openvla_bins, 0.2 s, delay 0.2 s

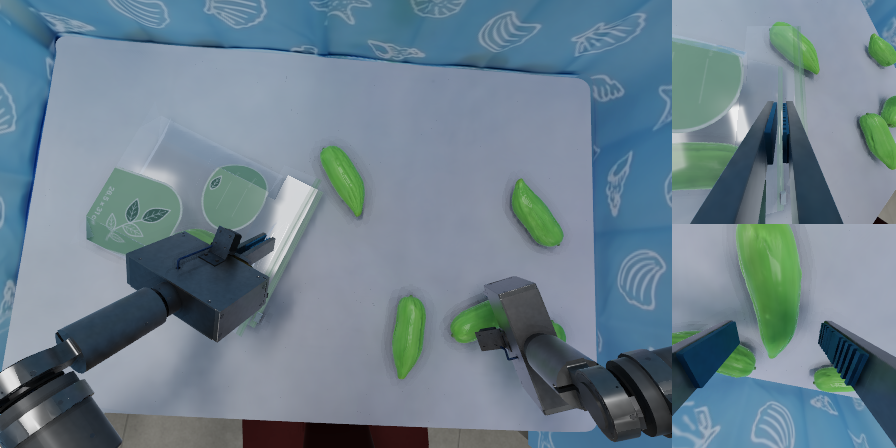R 265 149 568, 19 4 98, -33 -94 10, 73. L -108 31 530, 46 -30 84, 86 38 -33, 5. Camera 637, 4 -12 -99

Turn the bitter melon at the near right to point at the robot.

126 130 137 128 128 128 255 128 128 128 128 128 128 0
